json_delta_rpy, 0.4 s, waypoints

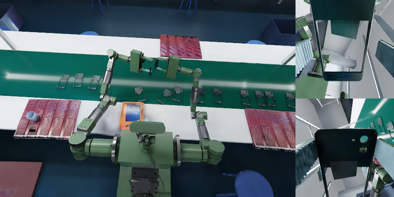R 612 -54 369, 35 93 -8, -35 5 -94, 74. L 569 2 390, -34 -94 8, 35 -5 94, 85. Camera -193 2 1247, 50 1 -87, 5 -100 2

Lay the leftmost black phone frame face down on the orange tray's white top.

{"right": {"position": {"x": 0.4, "y": 0.3, "z": -0.6}, "rotation": {"roll": -0.1, "pitch": 0.1, "yaw": 0.0}, "grip": 0.67}, "left": {"position": {"x": -4.2, "y": -14.7, "z": -0.3}, "rotation": {"roll": 0.3, "pitch": 0.2, "yaw": 0.3}, "grip": 1.00}}
